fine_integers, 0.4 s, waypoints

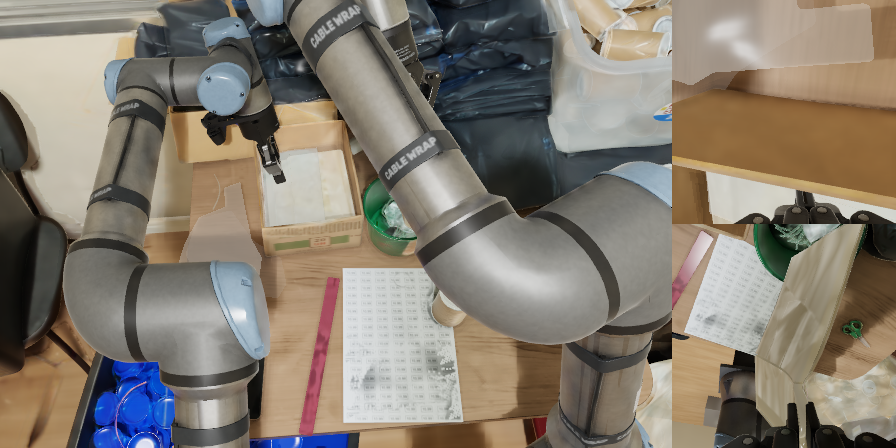R 510 -292 359, -58 -17 -80, 25 -97 2, 9. L 684 -99 83, -40 -12 -91, 92 -13 -38, 0. Camera 75 -41 996, 46 -13 -88, -28 -96 0
51039,-29151,35852,28623,3519,-9608,882,68398,-9891,8350,-21567,-19486,5709,0

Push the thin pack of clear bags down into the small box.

42035,-37594,28084,23759,9730,-11396,38,68130,-6586,18741,-21599,-19502,5678,0
